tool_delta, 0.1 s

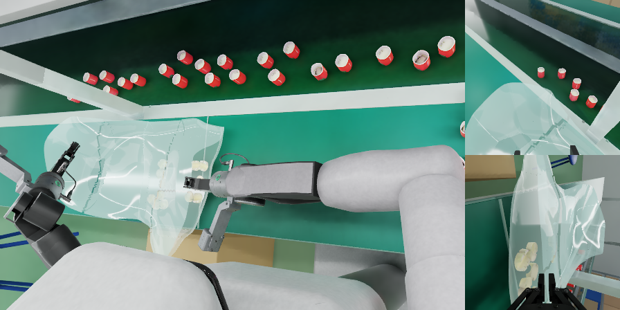R -575 806 128, -88 45 14, -43 -89 13, 5. L -858 661 198, -52 64 57, 74 0 67, 70. Camera 866, -48 85 20, 87 49 0

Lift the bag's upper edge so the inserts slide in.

R502548470513500500495
